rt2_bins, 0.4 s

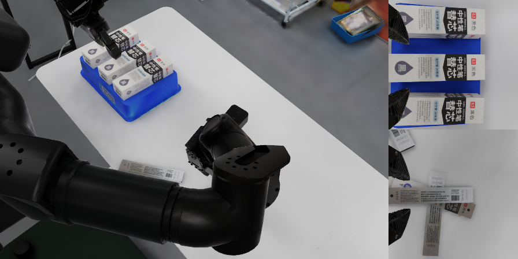R 393 -247 82, 20 3 -98, 11 -99 0, 45. L 444 261 162, 25 -1 -97, -4 -100 0, 69. Camera -43 -610 1064, 42 43 -80, 72 -69 1

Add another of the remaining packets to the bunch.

0 167 133 99 128 128 128 130 128 128 128 128 128 128 67
